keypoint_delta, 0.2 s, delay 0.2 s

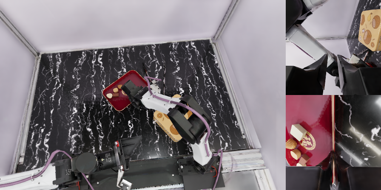R -54 892 377, -1 87 48, 60 39 -69, 4. L -24 642 111, 96 11 26, -10 99 -7, 20. Camera 915, -1 91 42, 100 1 0

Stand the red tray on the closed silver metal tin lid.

R503462499499503493495499500
